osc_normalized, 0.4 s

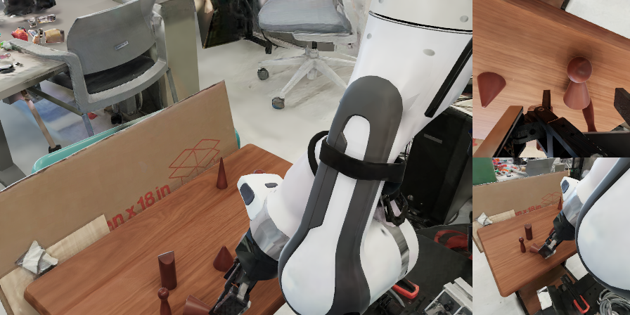R 457 142 64, 42 21 -88, -45 89 0, 68. Camera 74 507 703, 57 -58 -58, -72 -70 0

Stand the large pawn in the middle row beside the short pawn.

[-0.002, 0.002, -0.001, 0.000, 0.000, 0.000, -0.54]
